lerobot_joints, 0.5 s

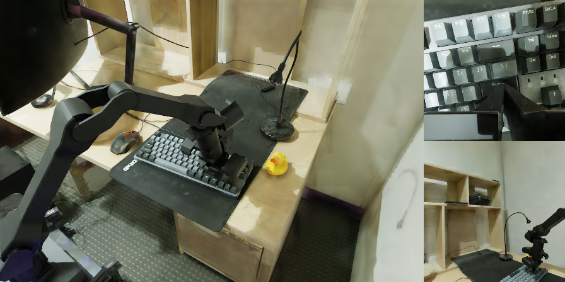R joints -18 130 99 -43 -4 -18, 472 -144 43, 27 -1 -96, 0 -100 2, 0. Camera 8 -461 622, 62 45 -64, 58 -81 0
{"j1.pos": -18.4, "j2.pos": 130.5, "j3.pos": 98.6, "j4.pos": -42.8, "j5.pos": -4.2, "j6.pos": -17.9, "grip.pos": 0}

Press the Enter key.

{"j1.pos": -18.3, "j2.pos": 129.6, "j3.pos": 100.3, "j4.pos": -45.5, "j5.pos": -4.0, "j6.pos": -17.7, "grip.pos": 0}
